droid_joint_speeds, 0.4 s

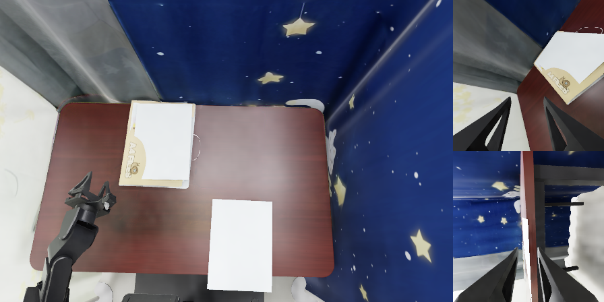R joints 60 5 11 -89 -85 54 -31, 20 -217 8, 95 -28 -15, -14 5 -99, 33. L joints -9 -28 2 133 -11 -28 -48, 362 254 200, 93 -3 -38, -32 -56 -76, 55. Camera 211 -120 1078, 27 1 -96, 3 -100 0

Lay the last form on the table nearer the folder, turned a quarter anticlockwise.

[0.00, 0.00, 0.00, 0.00, 0.00, 0.00, 0.00, 0.66, 0.00, 0.00, 0.00, 0.00, 0.00, 0.00, 0.00, 0.44]
